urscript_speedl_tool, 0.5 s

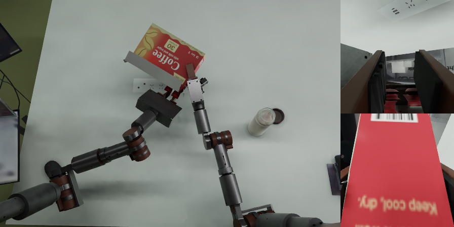R 75 982 559, -20 -17 96, 13 97 20, 42. L 3 1036 475, 46 53 71, -84 -2 55, 23. Camera 1191, 0 93 36, 100 0 0

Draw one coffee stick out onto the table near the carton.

speedl(in_tool([-0.005, 0.051, -0.004, -0.29, -0.02, 0.30]), a=5) # right
rq_move(112) # right
speedl(in_tool([0.008, -0.001, -0.020, 0.00, 0.02, 0.00]), a=5) # left
rq_move(176) # left
